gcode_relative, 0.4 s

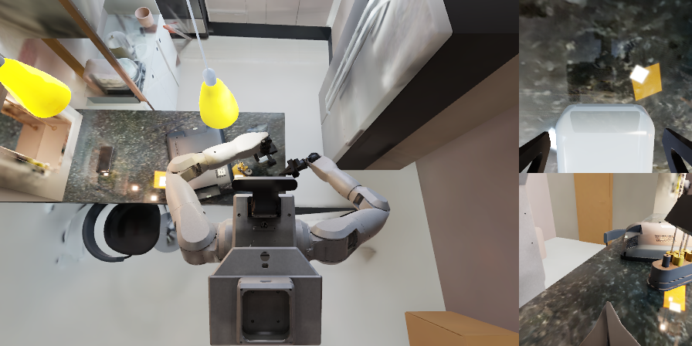R 383 -108 77, -42 91 -1, 91 42 0, 0. L 502 -18 50, -7 -3 -100, -44 90 0, 89. Camera -20 15 1389, 30 0 -95, 0 -100 0

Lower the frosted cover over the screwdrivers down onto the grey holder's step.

T2 G91 G1 X-2.0 Y0.7 Z-17.0 A0.2 B0.1 C0.0 S89.4
